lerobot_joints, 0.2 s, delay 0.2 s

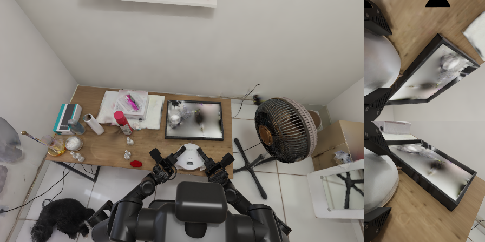R joints 10 -34 36 -130 -84 -10 -50, 400 -75 53, 73 30 -62, -36 -60 -71, 107. L joints 10 38 -32 -129 91 0 45, 408 69 52, 68 -39 -62, 28 -65 71, 108. Camera 32 58 1183, 46 1 -89, 5 -100 2
{"right_j1.pos": 10.3, "right_j2.pos": -33.9, "right_j3.pos": 36.4, "right_j4.pos": -130.1, "right_j5.pos": -84.3, "right_j6.pos": -10.3, "right_j7.pos": -50.2, "right_grip.pos": 100, "left_j1.pos": 9.8, "left_j2.pos": 37.7, "left_j3.pos": -31.5, "left_j4.pos": -129.0, "left_j5.pos": 90.6, "left_j6.pos": 0.4, "left_j7.pos": 45.1, "left_grip.pos": 100}

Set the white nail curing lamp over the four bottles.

{"right_j1.pos": 10.3, "right_j2.pos": -33.4, "right_j3.pos": 37.1, "right_j4.pos": -130.8, "right_j5.pos": -84.9, "right_j6.pos": -9.9, "right_j7.pos": -49.2, "right_grip.pos": 94, "left_j1.pos": 9.7, "left_j2.pos": 37.1, "left_j3.pos": -32.4, "left_j4.pos": -129.9, "left_j5.pos": 91.1, "left_j6.pos": 1.0, "left_j7.pos": 44.9, "left_grip.pos": 95}
